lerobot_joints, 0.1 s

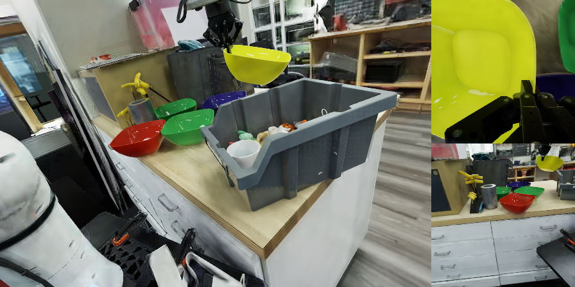R joints -2 8 -7 -100 1 113 -22, 621 -98 279, 9 -1 -100, -20 98 -3, 3. Camera -26 -421 351, 72 52 -46, 47 -86 -22
{"j1.pos": -2.0, "j2.pos": 8.1, "j3.pos": -7.3, "j4.pos": -99.5, "j5.pos": 1.3, "j6.pos": 113.4, "j7.pos": -22.4, "grip.pos": 3}

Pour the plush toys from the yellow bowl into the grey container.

{"j1.pos": -1.4, "j2.pos": 12.1, "j3.pos": -6.9, "j4.pos": -98.8, "j5.pos": -4.5, "j6.pos": 119.9, "j7.pos": -30.5, "grip.pos": 0}
